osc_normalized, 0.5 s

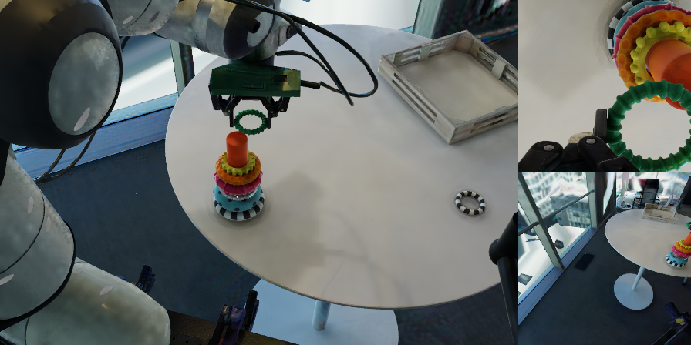R 476 -80 214, 1 2 -100, -24 97 2, 63. Camera -210 -283 881, 64 17 -75, 27 -96 0

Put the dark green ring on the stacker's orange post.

[-0.043, 0.082, -0.011, 0.001, -0.004, -0.005, 0.49]
